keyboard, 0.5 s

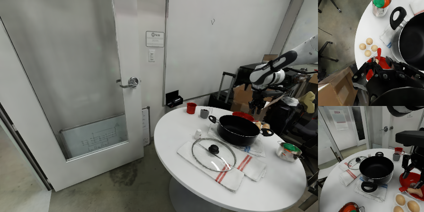R 724 469 806, 6 96 -26, -98 0 -22, 40. Camera 605, 1 47 88, 100 -3 0

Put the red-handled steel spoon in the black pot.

> x1
